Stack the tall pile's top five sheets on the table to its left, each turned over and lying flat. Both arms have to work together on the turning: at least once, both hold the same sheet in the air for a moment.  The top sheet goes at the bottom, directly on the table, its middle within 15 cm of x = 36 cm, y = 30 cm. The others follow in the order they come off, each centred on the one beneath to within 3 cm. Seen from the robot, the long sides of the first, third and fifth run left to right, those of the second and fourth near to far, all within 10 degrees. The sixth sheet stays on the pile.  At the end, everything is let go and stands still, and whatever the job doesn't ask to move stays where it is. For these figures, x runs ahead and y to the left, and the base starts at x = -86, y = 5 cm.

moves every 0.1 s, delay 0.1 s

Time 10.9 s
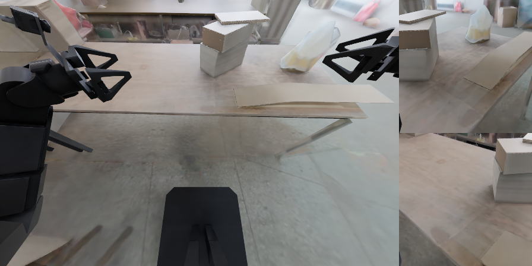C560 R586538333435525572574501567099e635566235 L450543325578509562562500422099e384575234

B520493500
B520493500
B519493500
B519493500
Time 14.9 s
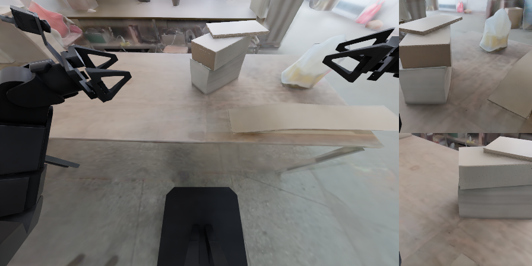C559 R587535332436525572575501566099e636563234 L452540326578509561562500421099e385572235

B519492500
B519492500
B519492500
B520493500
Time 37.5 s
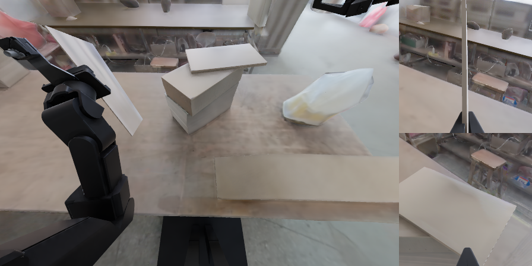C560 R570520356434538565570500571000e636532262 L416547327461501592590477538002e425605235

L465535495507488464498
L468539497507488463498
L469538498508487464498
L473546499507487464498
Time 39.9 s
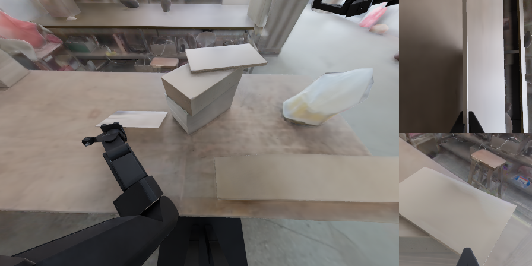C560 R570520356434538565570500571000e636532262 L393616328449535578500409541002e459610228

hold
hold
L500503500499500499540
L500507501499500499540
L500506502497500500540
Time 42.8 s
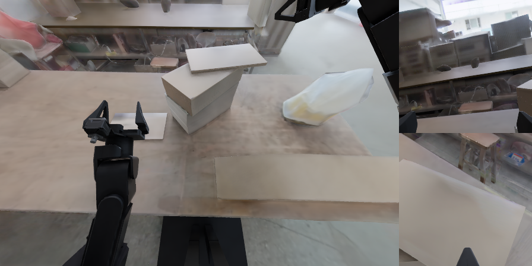C560 R554530372445553565577501564000e623534282 L450554306492470595595526516075e429602196

R459511528491504493500 L570471505504504529500
R458512527490504493500 L570476509503504528500
R460511528490506493500e453490537 L570478512503504528500
R461514526489506492500e451489535 L570481515502505527500
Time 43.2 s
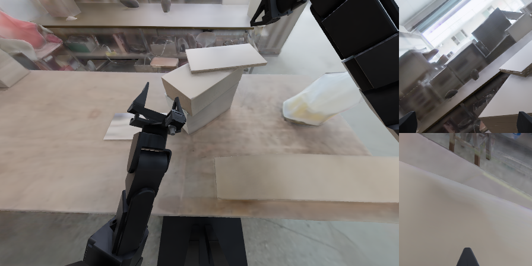C560 R540539384460569560583501555000e606531297 L482548310513473595567573512075e437608218

R459516525488506493500 L570486518500506527500e520499581
R462517525488507492500 L569491524500506527500e522491585
R465518524489507493500 L569493527501506527500
R469518520491506495500 L568500531499506525500
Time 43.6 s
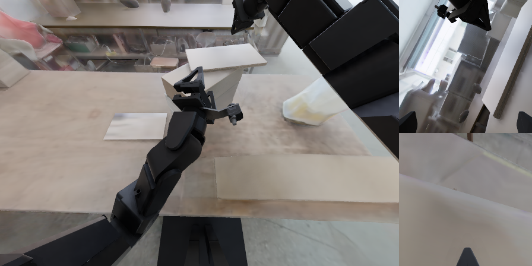C560 R528547391471581551588501548000e590528307 L505547318528484595536593505075e443607244

R475518516492505496500 L567503534498507524500
R482513512496503497500 L560507542499505519500e524468565
R484509510 L557508546500504514500e521466558
R487503506500500498500e485489504 L551517553499502510500
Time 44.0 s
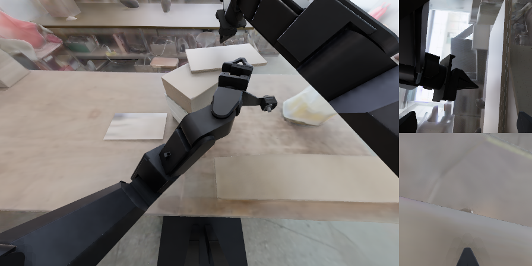C560 R520556397477586545591502542000e576526312 L529550332539496592507600501075e454598268

R488501503e488488503 L547518557499500504500
R491493502 L532520557499499503500
R491489502 L520518555499499503500e505471532
R491490501 L508511541e498475528
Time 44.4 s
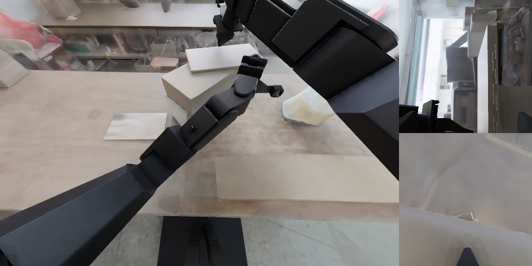C560 R519559398479587544591501541000e574525312 L545557352541499591503600500075e460589281

R491491501 L505505528501499504500
R490490500 L501502513
R490490500 L502500505
R491492500 L502493501
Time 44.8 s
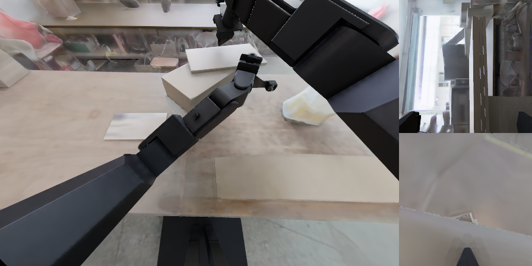C560 R519558398480587544591500541000e573524313 L546561362539501592500600499075e460584287

R495496500 L503492501
L503492501
L502493501
L501496500
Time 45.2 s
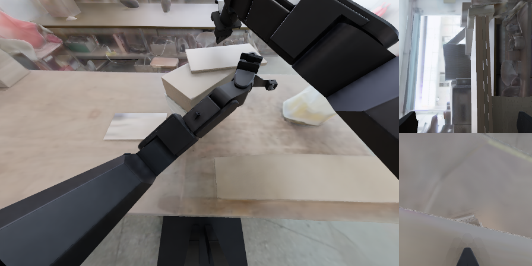C560 R517557398479587545591500542000e572523313 L546559362539500592500600500075e460583287

L501498499
L501498499
L501498500
L501498500
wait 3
L501499499500501500460
L501499500500500500460
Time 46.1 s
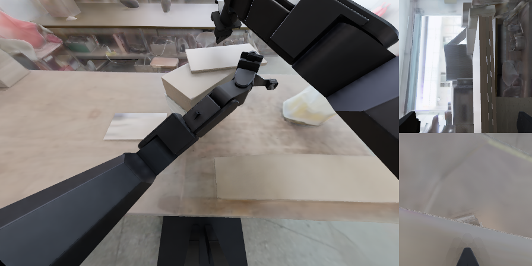C560 R517557398479587545591500542000e572523313 L546559362540500592500600500061e460583288

L500499500500500500473
L500499500500500500494
hold
hold
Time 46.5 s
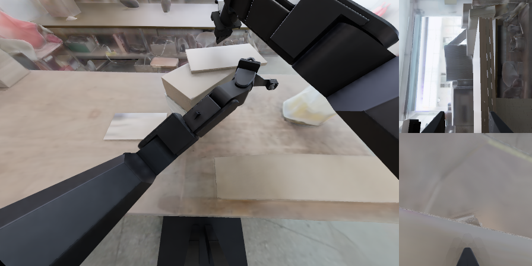C560 R517557398479587545591500542000e572523313 L546559362540500592500600500033e460583288

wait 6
R501505498
R501511497
R502517495
R502521493
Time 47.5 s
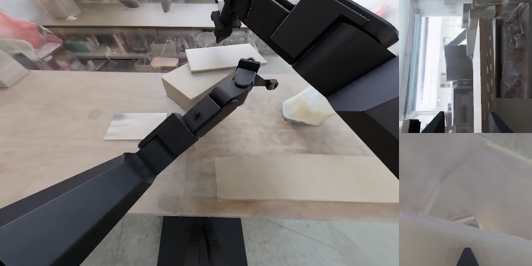C560 R516557399479586546591500542000e572524313 L546559362540500592500600500033e460583288

R503524491
R507521492
R510513489
R512509486
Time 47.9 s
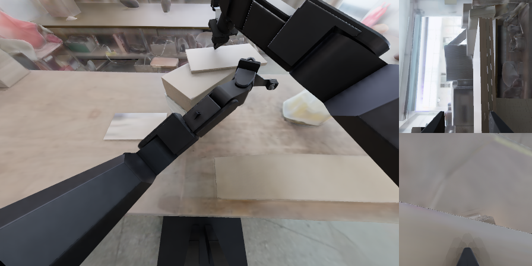C560 R515561396478586545591501542000e573527312 L546559362540500592500600500033e460583288

R510509481
R509509479
R508509479
R508508481
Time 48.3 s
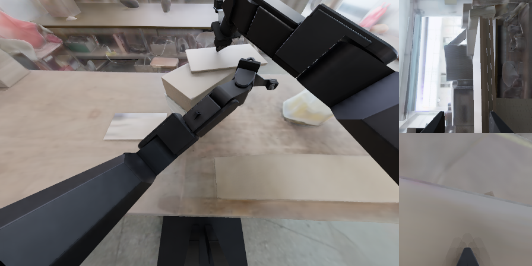C560 R517562390479586546591501542000e579529311 L546559362540500592500600500033e460583288

R507500488e514496496
R506493493e510489498
R508482497
R507471499
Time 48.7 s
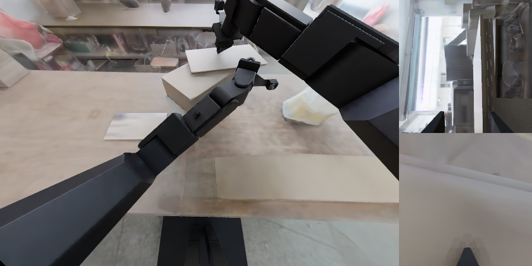C560 R517561386479587544591501542000e582528310 L546559362540500592500600500033e460583288

R506477501
R506489501
R506501499
R506502499
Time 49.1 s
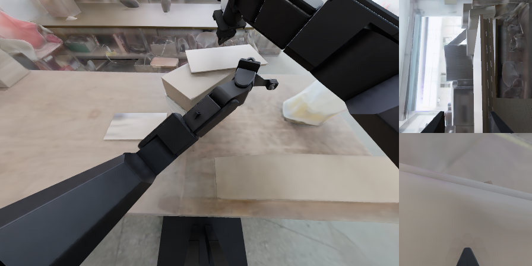C560 R518554387479587545591499543000e582524310 L546559362540500592500600500033e460583288

R506503499
R506502499
R505501499
R503501499
hold
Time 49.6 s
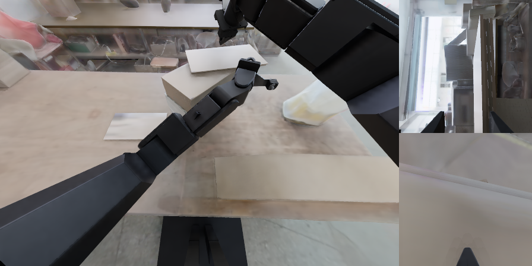C560 R519553387479587546591499542000e583524310 L546559362540500592500600500033e460583288

R500502499
R501503499
R501502499
hold
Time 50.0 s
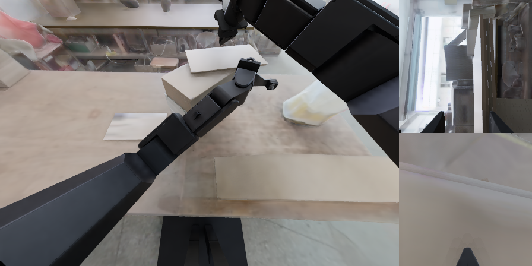C560 R519554387479587545591500542000e583524310 L546559362540500592500600500033e460583288

hold
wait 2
R499501506 L500500500500500500508
R498502511 L500500500500500500508
R496505523 L500500500500500500505
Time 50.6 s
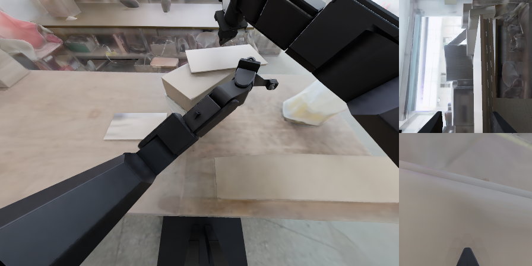C560 R520555388479587545591499543000e581524310 L546559362540500592500600500040e460583288

R490505531 Le494493507
R488503527 Le493491508
R493496521 L498500502
R499492513 L495505503
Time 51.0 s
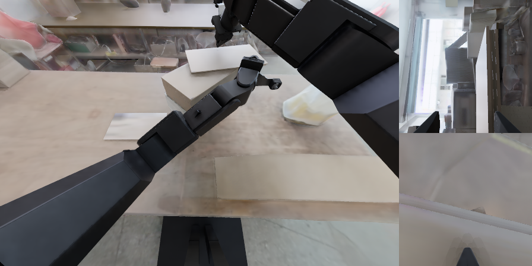C560 R517559396478587544590501543000e575524312 L548558361541499591501600500041e460581289

R499493506 L497504501
R495492503 L498503501
R494492502 L498503501
R494492502 L500502500
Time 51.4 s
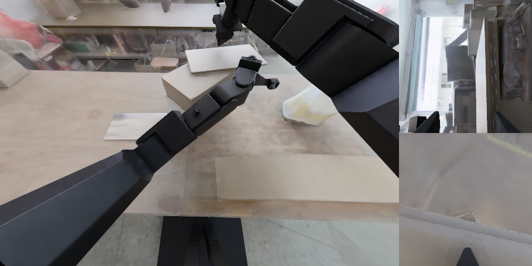C560 R518559398479587544591501542000e574523313 L546558362540499592500600501041e459581290

R494492502 L501501499
R494493501
R496496501
hold
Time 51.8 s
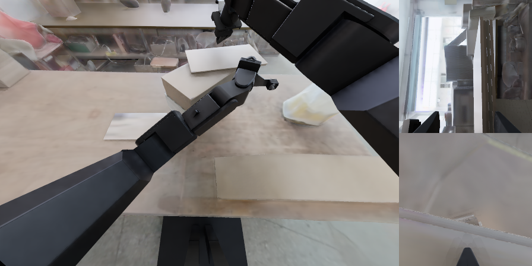C560 R517557398479587545591500542000e573522313 L546559362540500592500600500041e459581290

hold
hold
hold
L500499500500500500494
L500499500500500500494
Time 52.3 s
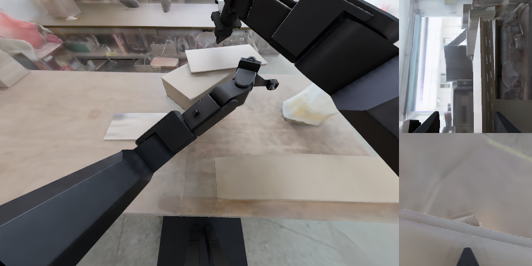C560 R517557398479587545591500542000e572521313 L547559362540500592500600500040e459581290

hold
hold
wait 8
R501505498
R501510497
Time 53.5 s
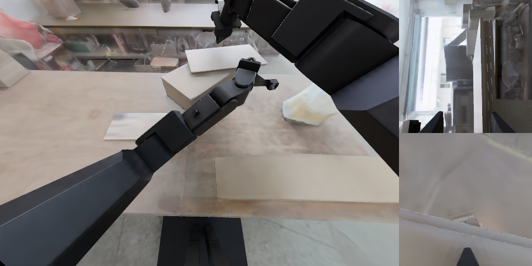C560 R517557398479587545591500542000e572521313 L547559362540500592500600500035e459581290

R502517495
R502522493
R504525492
R507523492
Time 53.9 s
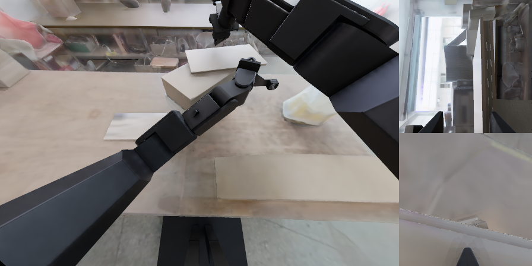C560 R514560397478586545590501543000e573523313 L547559362540500592500600500035e459581290

R511514491
R510510488
R510510484
R509510482
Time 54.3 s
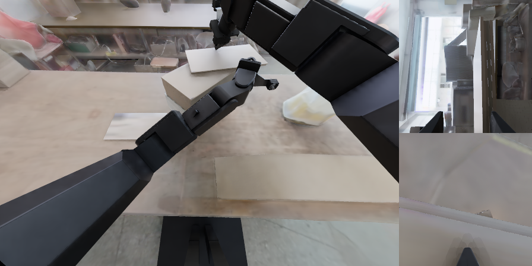C560 R516562394478586546591501542000e576526312 L547559362540500592500600500035e459581290

R508510483
R507509485
R507502490
R507494494
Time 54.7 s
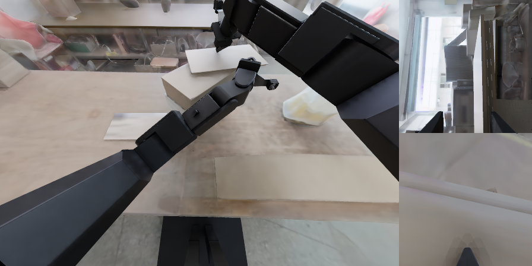C560 R517562390478586545591500542000e580527311 L547559362540500592500600500035e459581290

R507482498
R507471499
R507473502e507481499
R506485501e507488498
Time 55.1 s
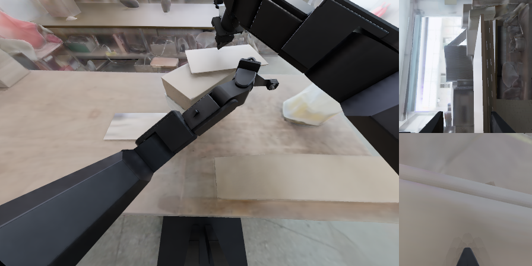C560 R517556388479587544590500543000e580525311 L547559362540500592500600500035e459581290

R509500500
R509505499
R507504499
R507504499
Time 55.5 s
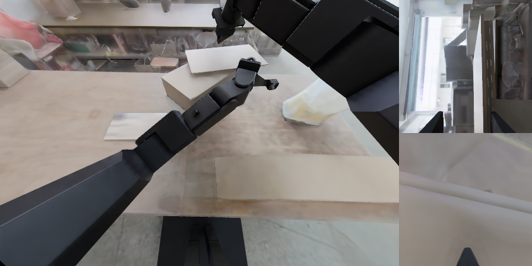C560 R517553389479587545590500543000e580521311 L547559362540500592500600500035e458581290

R506503500
R503503499
R501503499
R500503499
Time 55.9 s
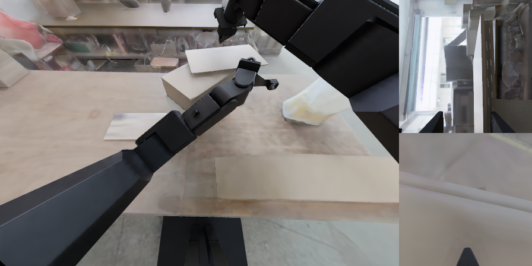C560 R518553389479587545591500542000e582521310 L547559362540500592500600500035e458581290

R501503499
R501502500
hold
hold
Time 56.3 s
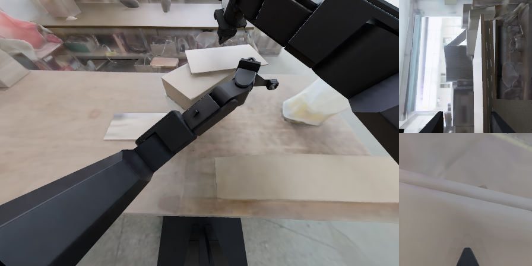C560 R518554389479587545591500542000e582522310 L547559362540500592500600500035e458581290

hold
R500501505
R499503509
R496507518
R492510525
R488507521
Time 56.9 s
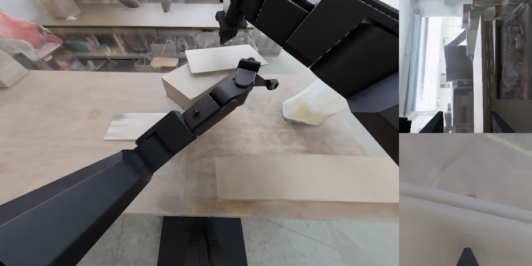C560 R520556393479586546590500543000e580522311 L547559362540500592500600500035e458581290

R492502515
R497501508
R497503502
R494507497
